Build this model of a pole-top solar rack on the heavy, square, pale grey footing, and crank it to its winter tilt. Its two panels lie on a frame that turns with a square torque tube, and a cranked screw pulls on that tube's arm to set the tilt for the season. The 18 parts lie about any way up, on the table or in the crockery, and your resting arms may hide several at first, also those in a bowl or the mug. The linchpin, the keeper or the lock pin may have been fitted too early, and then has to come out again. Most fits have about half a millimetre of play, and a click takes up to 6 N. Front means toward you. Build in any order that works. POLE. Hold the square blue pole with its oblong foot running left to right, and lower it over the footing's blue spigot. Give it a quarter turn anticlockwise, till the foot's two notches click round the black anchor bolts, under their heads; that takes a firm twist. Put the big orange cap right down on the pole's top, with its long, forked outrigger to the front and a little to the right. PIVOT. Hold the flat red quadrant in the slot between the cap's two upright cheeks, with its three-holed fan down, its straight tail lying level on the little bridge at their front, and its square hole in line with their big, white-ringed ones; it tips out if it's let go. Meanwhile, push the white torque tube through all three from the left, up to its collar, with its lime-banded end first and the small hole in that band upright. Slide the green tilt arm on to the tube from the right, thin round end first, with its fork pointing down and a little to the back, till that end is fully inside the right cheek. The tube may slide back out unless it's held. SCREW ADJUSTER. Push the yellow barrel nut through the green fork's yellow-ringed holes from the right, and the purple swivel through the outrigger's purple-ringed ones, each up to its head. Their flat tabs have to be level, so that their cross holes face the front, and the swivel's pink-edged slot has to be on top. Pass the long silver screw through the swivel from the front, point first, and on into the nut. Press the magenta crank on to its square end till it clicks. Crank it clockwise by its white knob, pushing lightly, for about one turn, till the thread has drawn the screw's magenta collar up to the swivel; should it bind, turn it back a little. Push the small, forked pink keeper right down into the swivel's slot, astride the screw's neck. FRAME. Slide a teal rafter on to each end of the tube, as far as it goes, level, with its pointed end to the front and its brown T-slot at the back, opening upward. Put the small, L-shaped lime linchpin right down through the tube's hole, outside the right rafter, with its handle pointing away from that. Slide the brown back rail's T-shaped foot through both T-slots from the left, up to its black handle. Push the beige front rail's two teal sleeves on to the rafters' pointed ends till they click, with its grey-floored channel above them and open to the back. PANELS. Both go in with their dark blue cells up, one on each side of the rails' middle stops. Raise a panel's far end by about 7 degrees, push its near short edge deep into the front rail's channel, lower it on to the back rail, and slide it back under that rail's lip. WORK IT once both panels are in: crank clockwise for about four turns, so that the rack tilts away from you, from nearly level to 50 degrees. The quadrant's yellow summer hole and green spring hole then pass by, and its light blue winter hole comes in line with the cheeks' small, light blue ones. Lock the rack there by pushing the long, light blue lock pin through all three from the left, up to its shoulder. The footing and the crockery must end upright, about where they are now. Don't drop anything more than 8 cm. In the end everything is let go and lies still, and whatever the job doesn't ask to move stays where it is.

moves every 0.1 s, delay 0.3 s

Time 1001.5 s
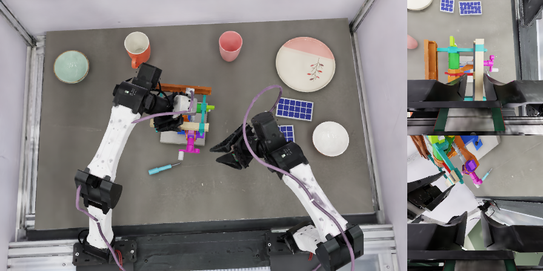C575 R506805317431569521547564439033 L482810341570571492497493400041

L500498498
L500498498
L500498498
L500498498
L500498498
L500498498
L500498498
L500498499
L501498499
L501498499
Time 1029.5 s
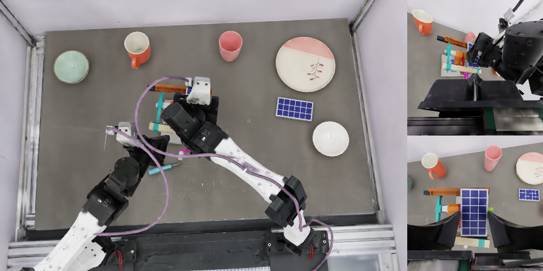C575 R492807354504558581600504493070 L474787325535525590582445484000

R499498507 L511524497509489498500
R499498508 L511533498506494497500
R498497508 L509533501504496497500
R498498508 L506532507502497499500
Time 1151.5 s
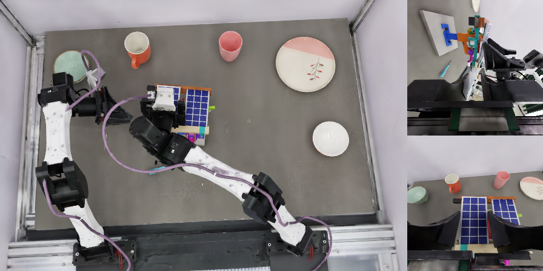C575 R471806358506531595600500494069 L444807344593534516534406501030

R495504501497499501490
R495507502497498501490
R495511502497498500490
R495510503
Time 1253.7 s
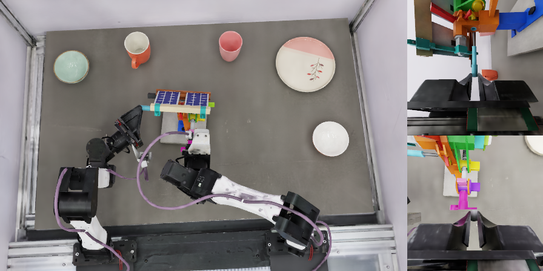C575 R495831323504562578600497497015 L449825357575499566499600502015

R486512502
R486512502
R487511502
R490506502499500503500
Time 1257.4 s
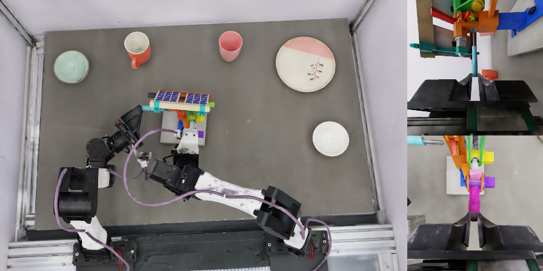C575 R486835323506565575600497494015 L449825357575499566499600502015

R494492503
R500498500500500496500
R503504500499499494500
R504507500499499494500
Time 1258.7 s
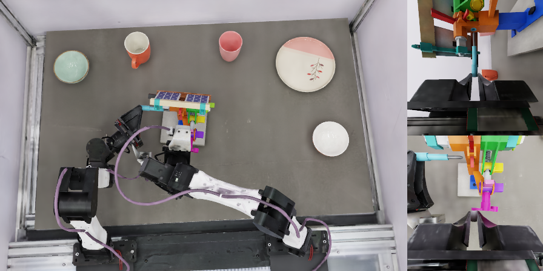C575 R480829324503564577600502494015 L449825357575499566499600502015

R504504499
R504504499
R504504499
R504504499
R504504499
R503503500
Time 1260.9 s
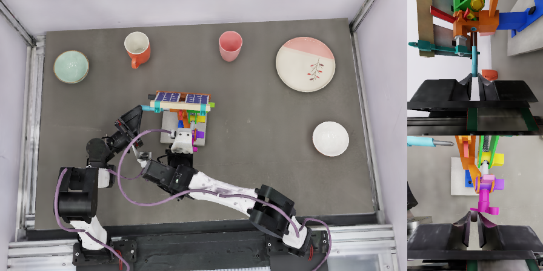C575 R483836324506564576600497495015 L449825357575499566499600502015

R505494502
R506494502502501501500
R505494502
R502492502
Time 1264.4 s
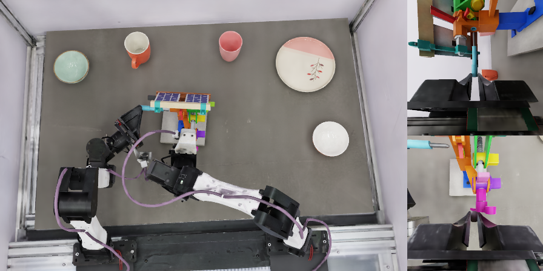C575 R485836324506563577600498494015 L449826357575499567499600502015

L504496500
L502495500
L501494500
L501494500
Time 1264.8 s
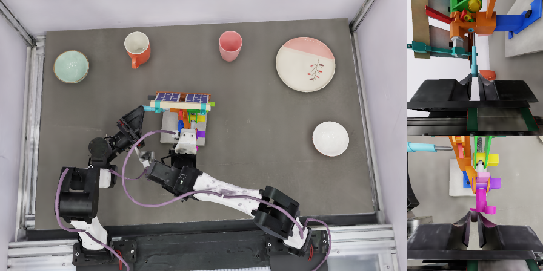C575 R485836324506563577600498494015 L451827357574501567499600499015

L501494500
L501494500
L501497500
hold
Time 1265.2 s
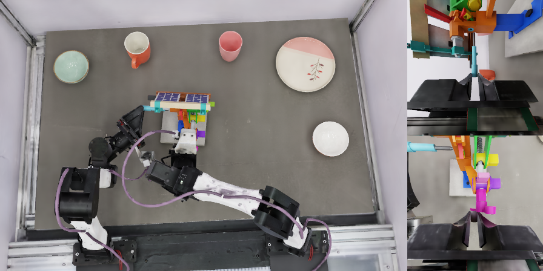C575 R485836324506563578600498494015 L450827357574501568499600499015

hold
hold
hold
L502499501
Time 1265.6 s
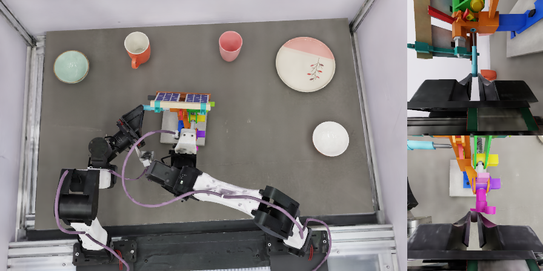C575 R485835324506563578600498494015 L451826357574501567499600500015

L503499501
L505499501500499499490
L505498501
L505498501
L506498500
L508498499
L510498498
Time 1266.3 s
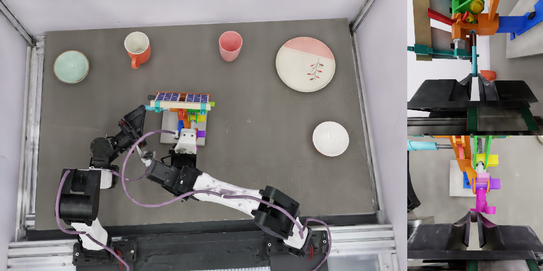C575 R485835324506563578600498494015 L452826357573501568499600499015

L509499498
L509499497
L508499497501503500490
L508499497501504500490
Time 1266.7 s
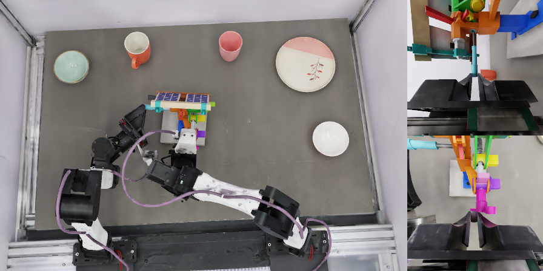C575 R485835324506563578600498494015 L452826358572501569499600499015

L508499496500504500490
L508499497501504500490
L508499497501503500490
L505500498
L503501498
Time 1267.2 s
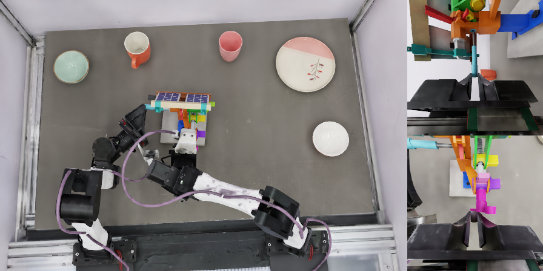C575 R485835324506563578600498494015 L453826358572501570499600500014

L502501498
L502501498
L502501498
L502501498
L502501498
L501501498
L501501498
L501501498
L501501498
L501501498
L502501498
L502501498500500500490
L503501498
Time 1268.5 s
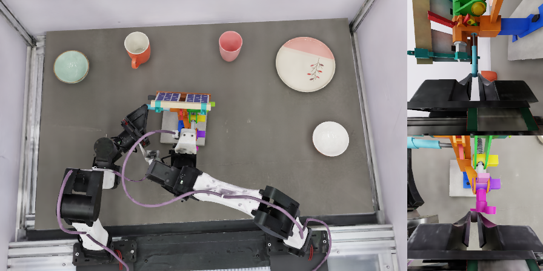C575 R485835324506563578600498494015 L454825358572500569499600500015

L503501498
L504501497500498500490
L504501497
L503501498500497500490
L499501500500495500490
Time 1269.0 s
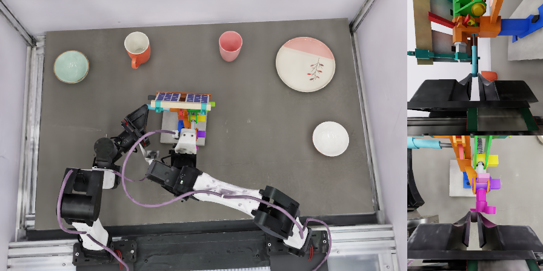C575 R485835324506563578600498494015 L454825358573500568499600501015

L497501501500494500490
L497501501500493500490
L497501500500493500490
L497501500500493500490
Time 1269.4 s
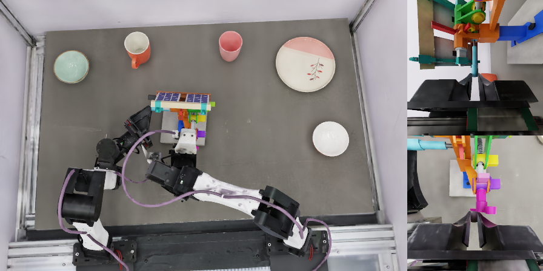C575 R485835324506563578600498494015 L457825357574500567499600501015

L498501501500494500490
L499501501499494500490
L501501501499495500490
L502502501499495500490
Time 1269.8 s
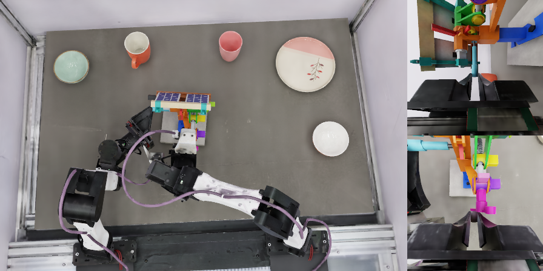C575 R485835324506563578600498494015 L458825356573500568499600501015

L500501501499495500490
L498501501499495500490
L497501501499496500490
L496502501499496500490
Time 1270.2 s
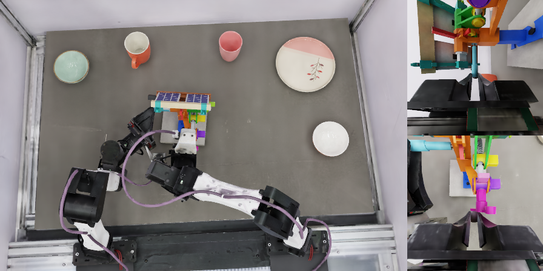C575 R485835324506563578600498494015 L459825356573500568499600501015

L496502501499496500490
L496502501499496500490
L496502502499496500490
L496502502499496500490
L496501502499497500490
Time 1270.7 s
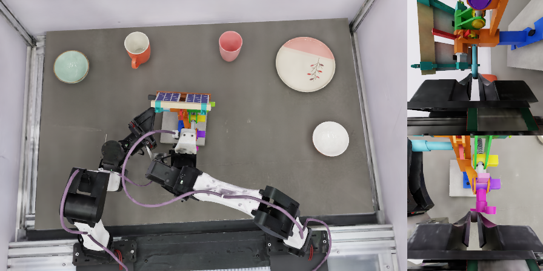C575 R485835324506563578600498494015 L460825356573500569499600501015

L495501502499497500490
L495501502
L496501502
L496501502
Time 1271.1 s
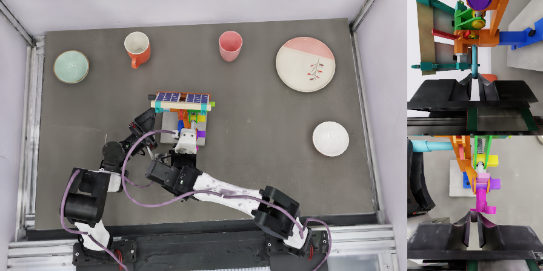C575 R485835324506563578600498494015 L460825356572499569499600502015

L497502502498498501490
L498503503498499501490
L500503503
L501503503498500501490
L502502504
L504502504
L503502504
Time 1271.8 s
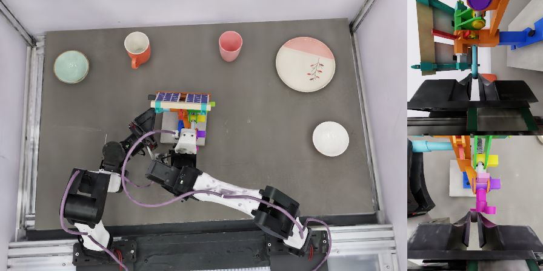C575 R485835324506563578600498494015 L460825356572500570499600501015

L503502504
L503502504
L503502504
L503502504
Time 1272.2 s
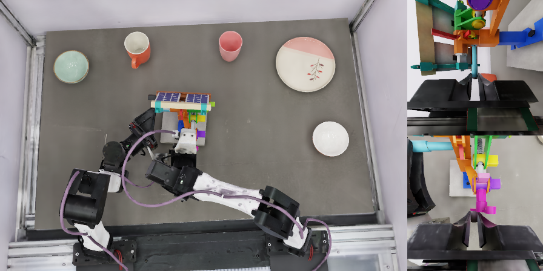C575 R485835324506563578600498494015 L460825356571500570499600501015

L503502504
L503502503
L501502503
L500502502
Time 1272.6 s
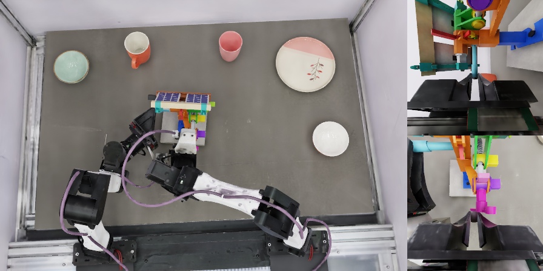C575 R485835324506563578600498494015 L460825356571500570499600500014

L500502501
L500502501
hold
hold
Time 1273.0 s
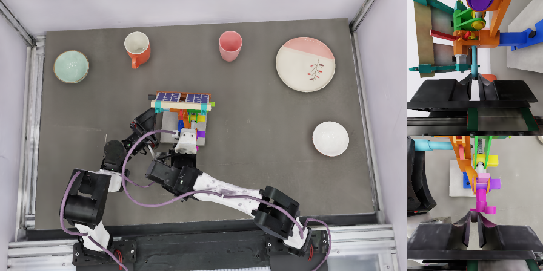C575 R485835324506563578600498494015 L461825356571501570499600500014

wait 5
R500500500500500500519 L500502500500501500519
R500500500500500500519 L500502500500501500519
R500501499499499500515 L499501500500501500517
R499501497 L499495500
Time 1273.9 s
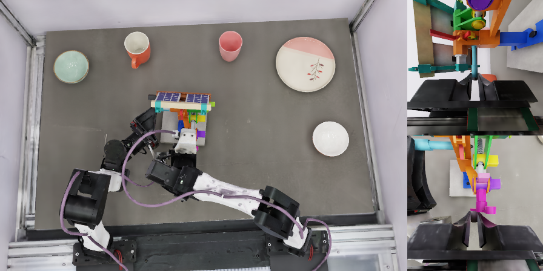C575 R485835325506562578600498494019 L461825357571501570498600500015

R499501497 L499492499504500499500
R500501497 L499492500504500499500
R499501497 L499492500504500499500
R500501497 L499492500503500499500
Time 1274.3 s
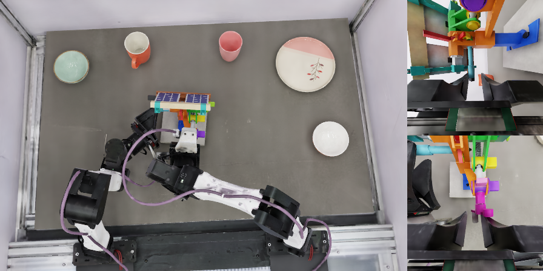C575 R485835325506562578600499493033 L461828357572504570497600496032

R500502497 L499492500503500499500
R500502497 L500494500
R500502497 L499495500
R500503498 L500497500
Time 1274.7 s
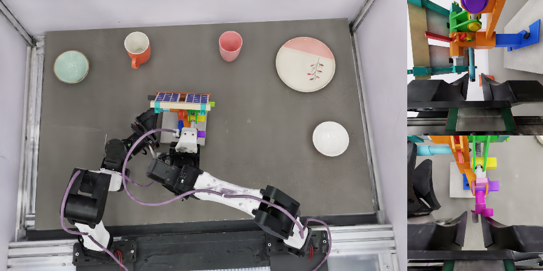C575 R485835325506562578600499493033 L461827356572503569498600498032

R500503498
R500503498
R500503498
R500503498
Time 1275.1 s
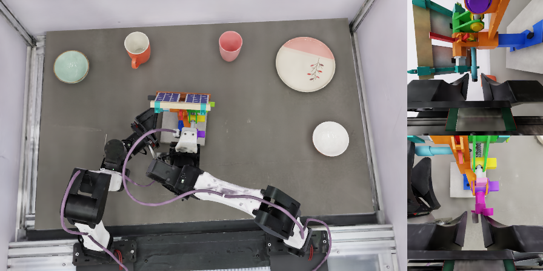C575 R485834325505562578600499494033 L461826356572501569498600500032

R500503498
R500503498
R500503498
R500502498
R501501492 L493499498
R501499486499501499500 L487499495
R502497482 L483499492
R503495479 L479499490
R502493479 L480499488
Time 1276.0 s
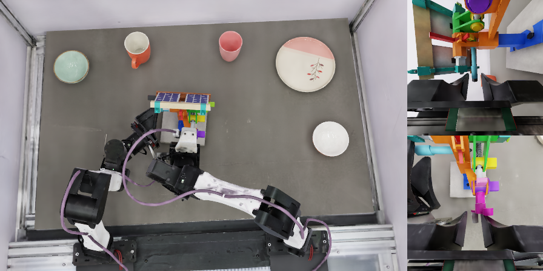C575 R485834325505562578600499494034 L461826357572501569498600500032

R503491483 L484498488
R503490487 L488498489
R502490490 L490498490
R501490492 L491499491
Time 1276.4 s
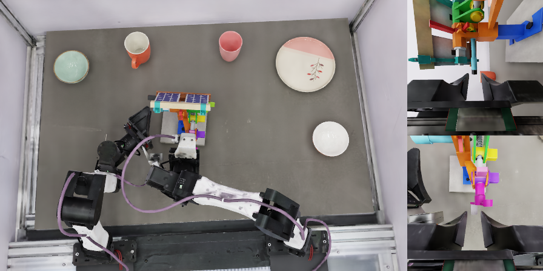C575 R485835319506564577600498495034 L454826355571502570498600499032

R499489493503501500500 L490500491
R498488493503501501500 L489500492500500500500
R498489493503501501500 L491500492
R499489495503501501500 L494499493
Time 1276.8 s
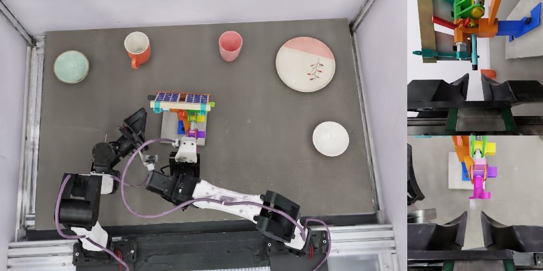C575 R486834317506564576600497494034 L452826354572501570498600500032

R500490498503502501500 L496499494
R500490499503502501500 L497500494
R500491500 L497501494
R500491500 L497500494
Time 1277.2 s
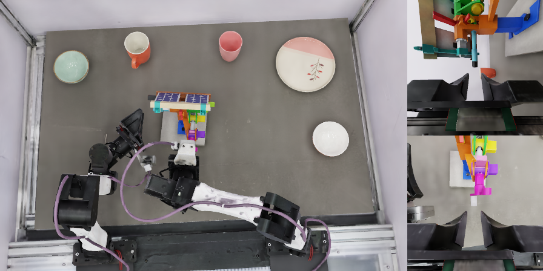C575 R485834315505564577600498495034 L450825353571501570498600500032

R500492500 L497501494
R500495500 L498500496
R501497500 L499500498
hold
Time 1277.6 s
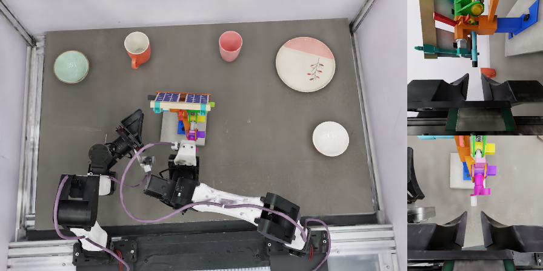C575 R485832315506563577600498494034 L450826353571501570498600500032

hold
hold
hold
hold
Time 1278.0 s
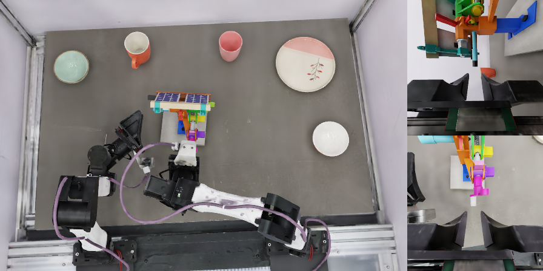C575 R485831315506562578600498493034 L449825352572501570498600500032

R498500504499498500500
R496501508499496501500
R496502512499495501500
R495504514499495502500
R498510514498496501500
R501517513497497499500
R502521509496497498500
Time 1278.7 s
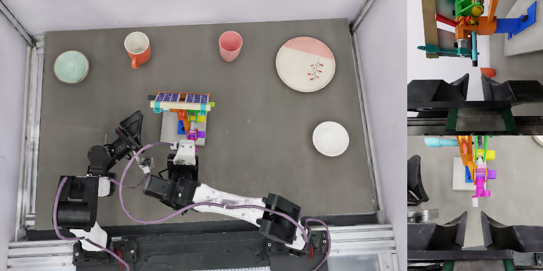C575 R484829316504561579600500496034 L449825352572501570499600500032

R502521507496498498500
R503522506496498497500
R504523506496498497500
R505525506496498496500
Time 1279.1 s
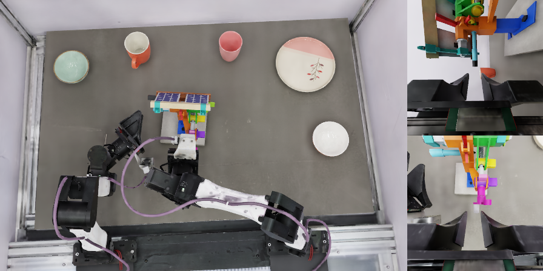C575 R484829320502560580600502496034 L449825352572501570499600500032

R505524503495498496500
R503522502495498497500
R502521500495498497500
R502521499495498497500
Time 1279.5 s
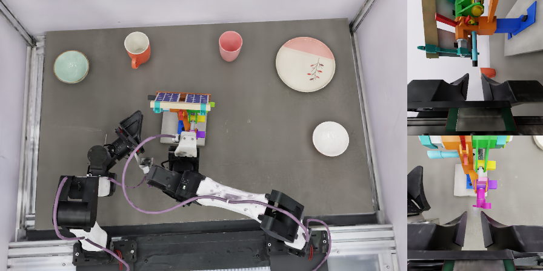C575 R484830323502560580600502496034 L449825352572501570499600500032

R502521499496498497500
R502521500496498497500
R502519500496499497500
R501514500497499498500
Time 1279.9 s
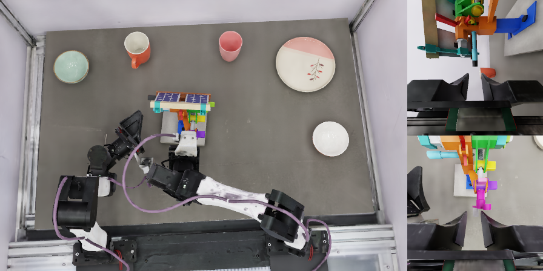C575 R484830323502560580600502496034 L449825352572501570499600500032

R499510500
R500506499
R500502499
hold
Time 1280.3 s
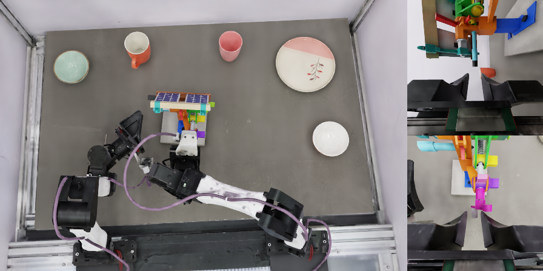C575 R485835323502563578600500497034 L449825352572501570499600500032

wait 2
R501500500500500500495
R501500500500500500495
R501500500500500500495
R500499500500500500495
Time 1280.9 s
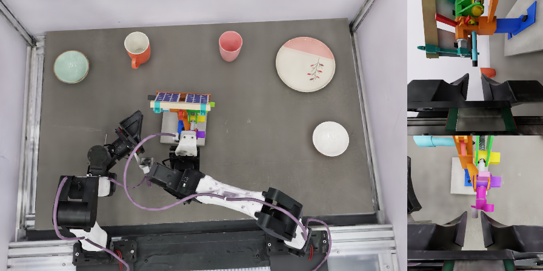C575 R485835322502563578600499498033 L449825352572501570499600500032

R499499500500500500495
R499499500500500500495
R500499500500500500495
R500499500500500500495
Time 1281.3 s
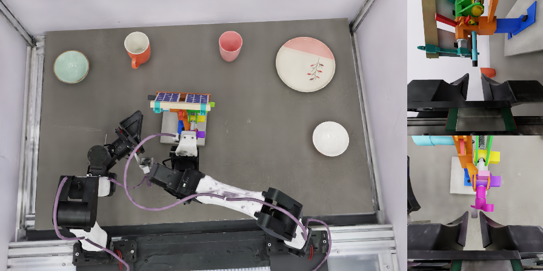C575 R485836322502563577600499498026 L449825352572501570499600500032

R500499500500500500495
R500499500500500500495
R500499500500500500495
R499499500500500500495
